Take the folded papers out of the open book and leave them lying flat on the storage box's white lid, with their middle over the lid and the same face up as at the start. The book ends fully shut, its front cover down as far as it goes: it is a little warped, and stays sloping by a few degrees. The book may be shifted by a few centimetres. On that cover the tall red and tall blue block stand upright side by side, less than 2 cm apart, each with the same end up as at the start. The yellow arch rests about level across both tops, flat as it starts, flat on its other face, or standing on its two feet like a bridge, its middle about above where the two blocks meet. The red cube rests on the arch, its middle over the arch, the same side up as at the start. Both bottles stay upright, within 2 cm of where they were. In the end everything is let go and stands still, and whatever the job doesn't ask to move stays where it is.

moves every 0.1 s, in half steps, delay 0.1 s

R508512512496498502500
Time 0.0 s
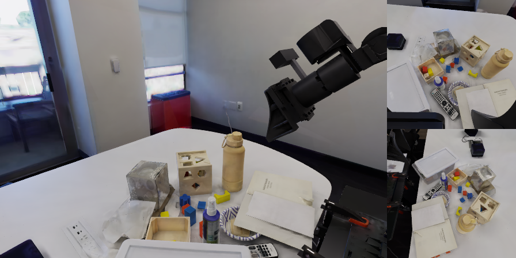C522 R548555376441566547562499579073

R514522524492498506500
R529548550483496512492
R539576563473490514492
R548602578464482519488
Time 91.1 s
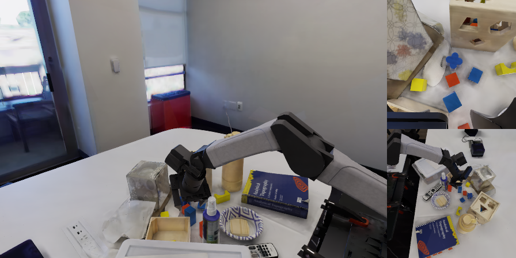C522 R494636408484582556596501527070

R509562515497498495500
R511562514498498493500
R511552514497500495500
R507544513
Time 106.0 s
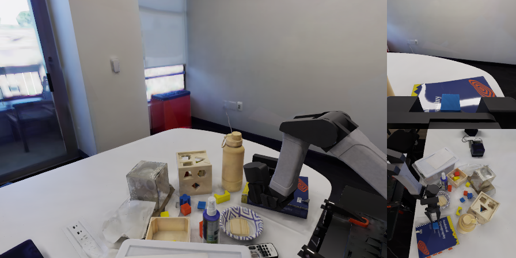C522 R573631436553511584584497446026

R497512500503500497490
R499524502505500494504
R499528502505500494500
R503524497505500494500
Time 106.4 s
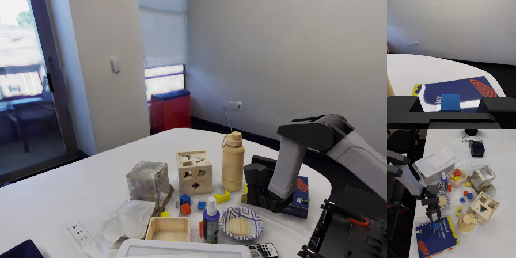C522 R573633436554510584584497446026

R498506499505500497490
R497498500
hold
R498498499502500501504
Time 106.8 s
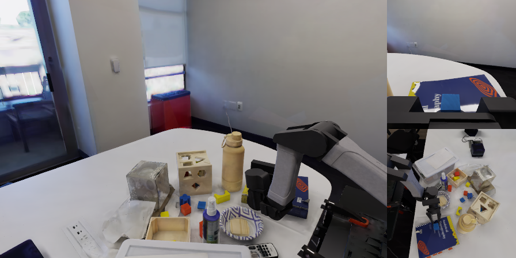C522 R573635436554507584584496446026

hold
hold
hold
R500502500501500498490
R500504503
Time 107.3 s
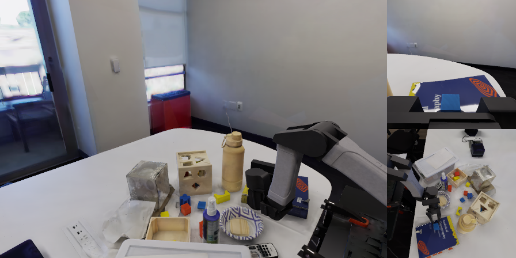C522 R574635436554507584584497446026

R500504503500500497504
hold
hold
R499500502498500499490
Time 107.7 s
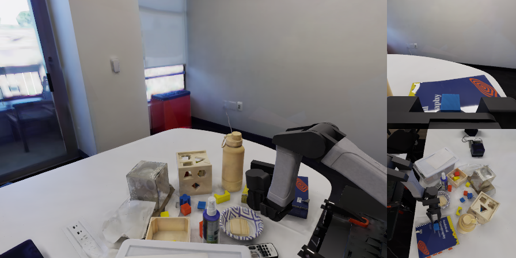C522 R573635437554506584584496446026

R499504502
R499506502
R500508500498500499537
R501508498497500497537
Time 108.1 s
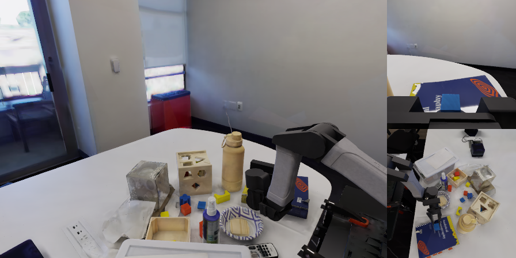C522 R573635437554506584584497446030

R501504498498500499529
R501502498498500499508
R501498498
R501492498
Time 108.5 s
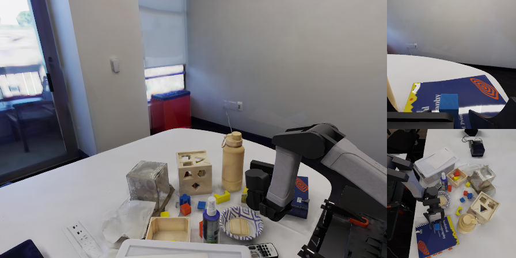C522 R573635437554506584584497446064

R501474498
R501454498496498499500
R501418498493498499500
R495382506495496503500
R468374505490490510500
R448392497480486512500
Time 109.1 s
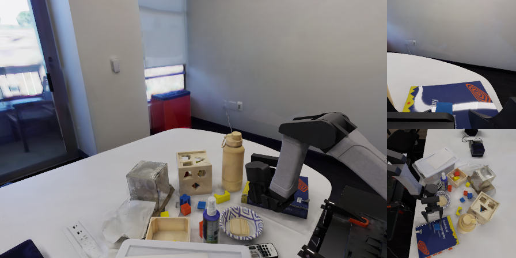C522 R574626436555508583584493446064

R418452474458478510500
R391506453438470509500
R364546433423462509500
R359566413412460510500
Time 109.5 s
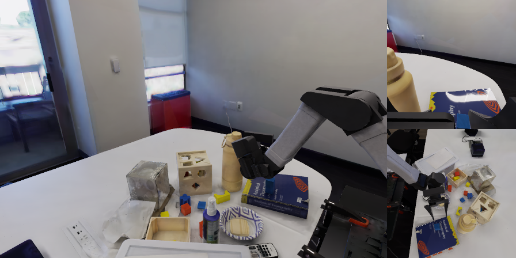C522 R560613437546522586589494455064

R364568397406460511500
R370574387402462513500
R390594369398462507500
R404602358395462505500
